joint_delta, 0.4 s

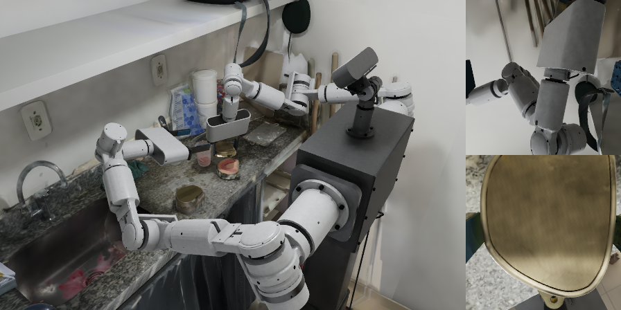R joints -17 97 48 -59 25 114 66, 537 -171 134, 26 -18 -95, -49 -87 3, 85. L joints -151 -88 125 -59 -102 78 -110, 503 26 291, -19 -95 -26, 97 -22 10, 94. Camera -210 805 948, 48 -67 -56, -81 -59 0

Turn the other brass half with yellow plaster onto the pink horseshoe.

R507573509624386493701460
